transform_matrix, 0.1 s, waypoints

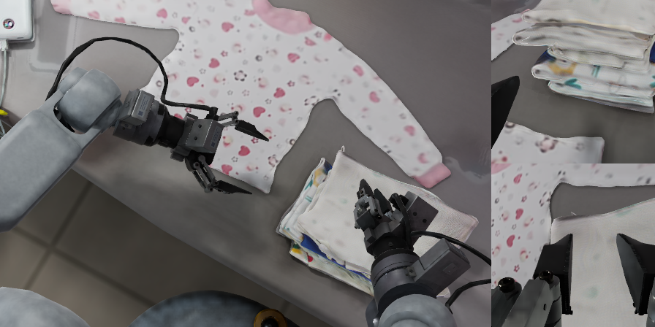R 401 -25 146, 62 38 -68, -1 -87 -49, 30. L 355 150 115, 17 -92 -35, -98 -18 1, 94. Camera 152 65 1149, 19 10 -98, 47 -88 0
right matrix: 0.782 -0.010 0.623 0.401 -0.313 -0.871 0.378 -0.025 0.539 -0.491 -0.684 0.146; gripper: 0.030
left matrix: 0.070 -0.983 0.170 0.355 -0.344 -0.184 -0.921 0.150 0.936 0.006 -0.352 0.115; gripper: 0.094

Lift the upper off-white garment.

right matrix: 0.822 -0.003 0.569 0.382 -0.263 -0.888 0.377 0.016 0.505 -0.460 -0.731 0.138; gripper: 0.025
left matrix: 0.014 -0.999 0.043 0.366 -0.308 -0.045 -0.950 0.126 0.951 0.000 -0.308 0.102; gripper: 0.093
